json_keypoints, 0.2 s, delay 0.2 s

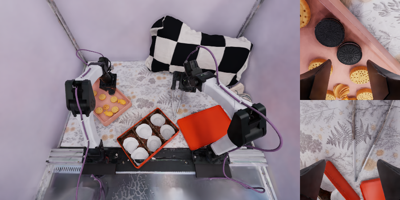R 364 -148 164, 56 21 -80, 0 -97 -25, 89. L 436 305 60, 28 0 -96, 0 -100 0, 58. Camera -122 12 857, 51 2 -86, 1 -100 -2
{"right": {"points": [296.9, -172.8, 260.4, 364.1, -94.7, 178.1, 364.5, -200.4, 150.6]}, "left": {"points": [403.2, 304.8, 175.7, 436.2, 265.8, 60.3, 436.2, 343.8, 60.3]}}

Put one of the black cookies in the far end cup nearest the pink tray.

{"right": {"points": [297.0, -172.8, 260.4, 364.1, -94.7, 178.1, 364.5, -200.4, 150.7]}, "left": {"points": [403.3, 304.7, 151.2, 434.5, 265.8, 35.3, 434.6, 343.7, 35.3]}}
